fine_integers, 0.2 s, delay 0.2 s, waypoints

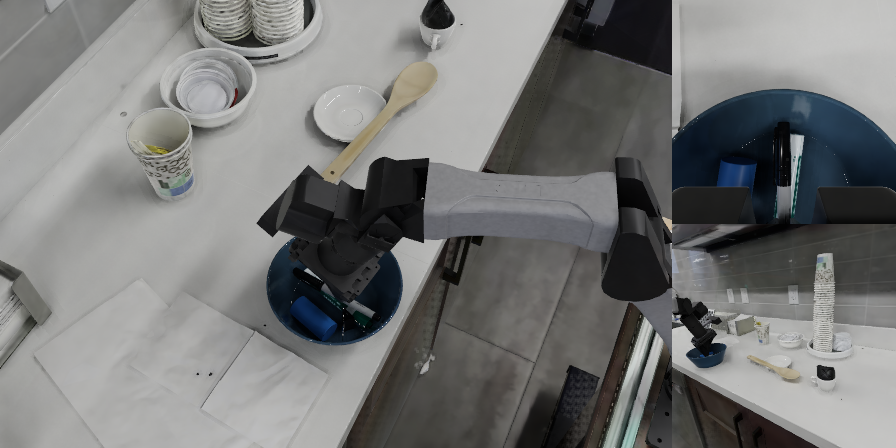R 461 141 47, 39 -6 -92, -13 -99 1, 7. Camera 254 554 895, 26 -49 -83, -89 -47 0
46051,14082,4681,30337,-1886,6311,746

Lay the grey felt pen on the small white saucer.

45927,13931,7695,30352,-1943,6379,0
